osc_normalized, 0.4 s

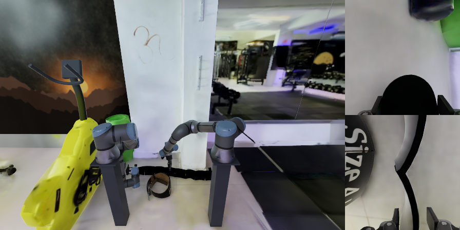R 511 -4 76, -38 -9 -92, 92 -14 -36, 40. L 509 416 55, 71 26 -66, 68 0 73, 73. Camera -740 -78 1212, 94 2 -34, 2 -100 -2

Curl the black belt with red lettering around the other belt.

[-0.001, -0.001, 0.000, 0.004, 0.005, 0.004, 1.00, 0.002, 0.003, 0.003, 0.003, -0.003, 0.001, 0.25]
